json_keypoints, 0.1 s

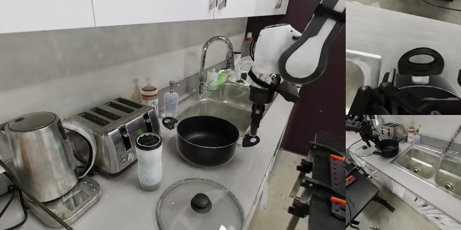R 389 -67 323, -2 -1 -100, -15 99 -1, 87. Camera 296 624 703, 47 -75 -46, -84 -54 2
{"arm": {"points": [390.8, -65.7, 442.7, 397.1, -119.9, 323.2, 380.9, -14.2, 322.2]}}

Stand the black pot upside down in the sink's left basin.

{"arm": {"points": [399.6, -68.3, 437.9, 408.2, -121.5, 318.0, 390.6, -15.4, 317.9]}}
